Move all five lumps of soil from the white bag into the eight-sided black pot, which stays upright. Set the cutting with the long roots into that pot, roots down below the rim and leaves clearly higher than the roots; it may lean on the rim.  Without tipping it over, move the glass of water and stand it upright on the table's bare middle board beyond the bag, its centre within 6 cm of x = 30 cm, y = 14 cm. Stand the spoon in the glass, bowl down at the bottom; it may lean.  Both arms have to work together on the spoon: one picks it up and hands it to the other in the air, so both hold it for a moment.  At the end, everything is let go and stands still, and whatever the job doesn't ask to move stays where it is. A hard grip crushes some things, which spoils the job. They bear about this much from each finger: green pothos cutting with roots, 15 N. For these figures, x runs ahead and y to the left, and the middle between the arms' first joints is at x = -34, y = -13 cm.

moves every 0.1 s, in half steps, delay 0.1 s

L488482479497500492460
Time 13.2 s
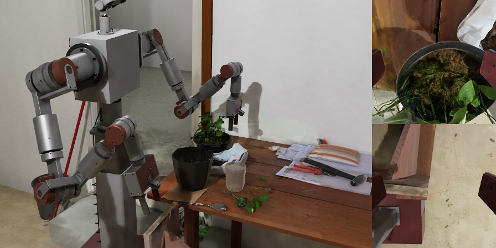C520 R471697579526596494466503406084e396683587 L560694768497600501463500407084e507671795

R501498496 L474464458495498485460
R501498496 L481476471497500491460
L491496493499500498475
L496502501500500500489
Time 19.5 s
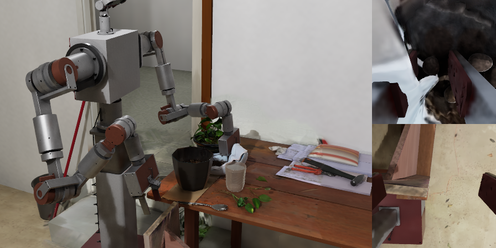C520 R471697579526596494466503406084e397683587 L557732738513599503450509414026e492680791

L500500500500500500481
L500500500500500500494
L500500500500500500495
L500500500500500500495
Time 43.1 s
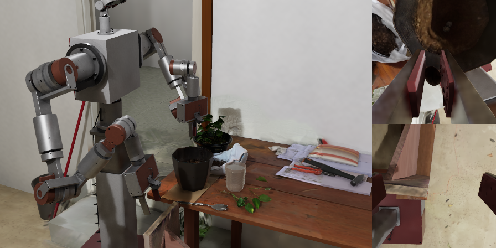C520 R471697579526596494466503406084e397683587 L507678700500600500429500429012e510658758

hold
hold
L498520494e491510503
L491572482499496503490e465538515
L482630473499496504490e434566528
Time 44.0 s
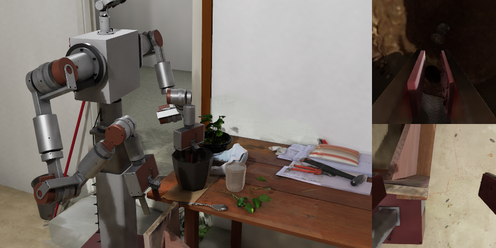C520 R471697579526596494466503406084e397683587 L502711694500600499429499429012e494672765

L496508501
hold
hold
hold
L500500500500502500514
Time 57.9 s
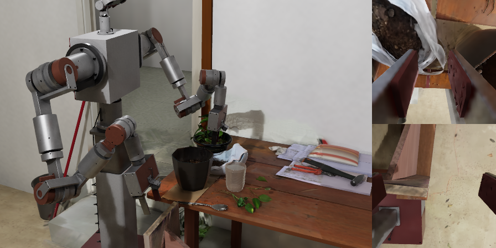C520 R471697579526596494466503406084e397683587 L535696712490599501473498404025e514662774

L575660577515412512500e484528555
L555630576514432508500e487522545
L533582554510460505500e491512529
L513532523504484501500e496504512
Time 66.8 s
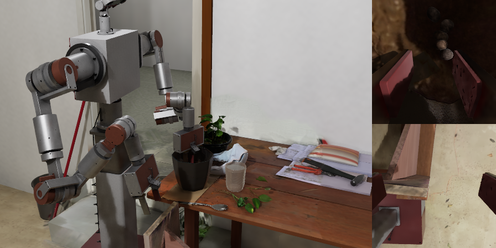C520 R471697579526596494466503406084e397683587 L503709695501600500429501429034e491673764

L520402501
L545414501
L565426498e576442487
L574430499e591434499
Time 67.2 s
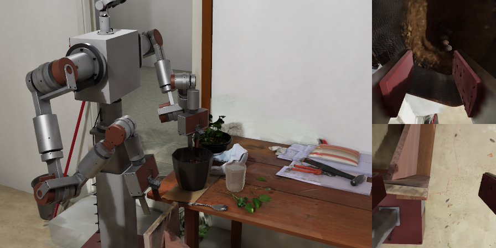C520 R471697579526596494466503406084e397683587 L510689695500600500429500429034e497666757

L579432501
L547460500
L513488500e518486504
Le510496505
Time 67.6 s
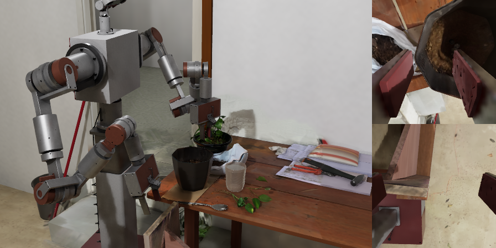C520 R471697579526596494466503406084e397683587 L521679695501600499430500429034e509656756

hold
hold
hold
L504504494500502500500e504496499
L516516475500504500500e507490495
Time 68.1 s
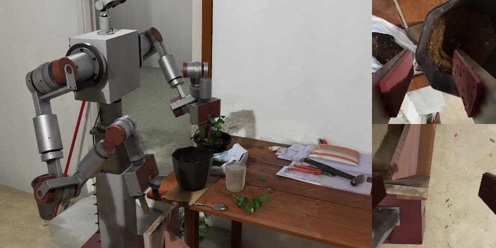C520 R471697579526596494466503406084e397683587 L521679695500600500429500429034e511655756

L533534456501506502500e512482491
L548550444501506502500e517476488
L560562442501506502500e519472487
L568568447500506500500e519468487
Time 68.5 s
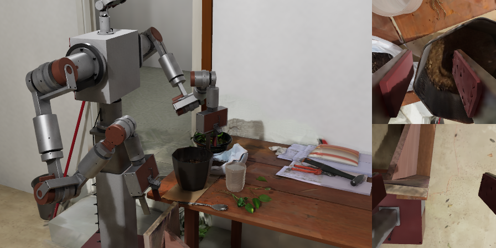C520 R471697579526596494466503406084e397683587 L529688686499600501426500433034e513651755

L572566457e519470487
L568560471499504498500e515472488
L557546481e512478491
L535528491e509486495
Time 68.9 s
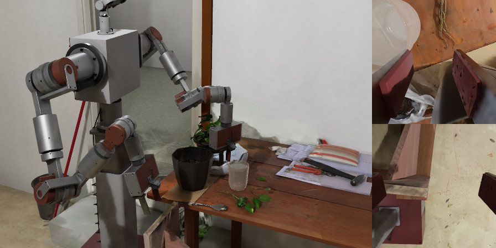C520 R471697579526596494466503406084e397683587 L543702678499600500423500436034e516646752

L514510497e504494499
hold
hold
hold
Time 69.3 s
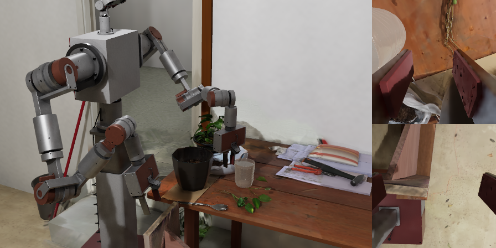C520 R471697579526596494466503406084e397683587 L546704678500600500424500436034e517644752

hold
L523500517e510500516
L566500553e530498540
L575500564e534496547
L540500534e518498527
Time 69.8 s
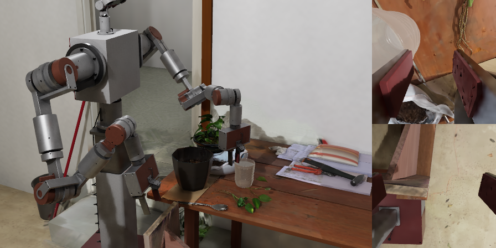C520 R471697579526596494466503406084e397683587 L554704684500600500423500436034e520644755

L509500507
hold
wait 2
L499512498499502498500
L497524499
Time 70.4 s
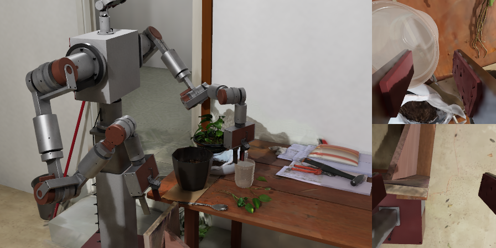C520 R471697579526596494466503406084e397683587 L558704686500600500424500436034e522643758

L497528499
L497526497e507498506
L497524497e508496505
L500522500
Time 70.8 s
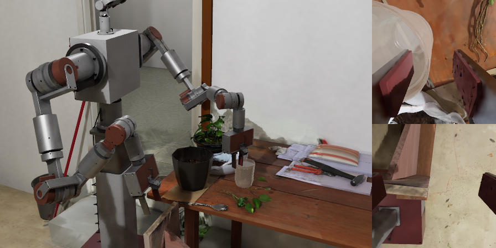C520 R471697579526596494466503406084e397683587 L556710685501600499423500437034e522644758

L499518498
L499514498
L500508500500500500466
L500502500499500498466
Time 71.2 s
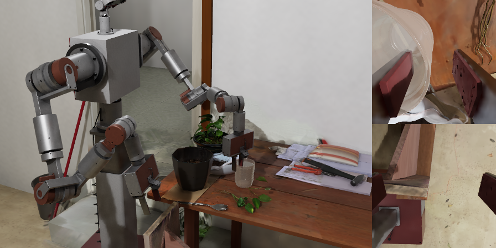C520 R471697579526596494466503406084e397683587 L557713685500600499423500436024e522644759

L500500500502500499484
hold
hold
hold
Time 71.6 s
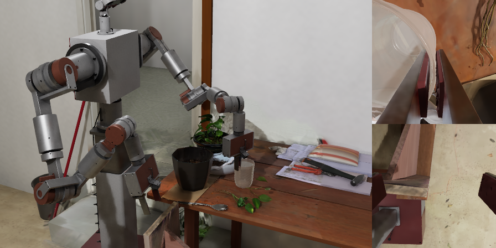C520 R471697579526596494466503406084e397683587 L557713685501600500423501436004e522644759

L511474513
L524448525
L520464518
L506490504
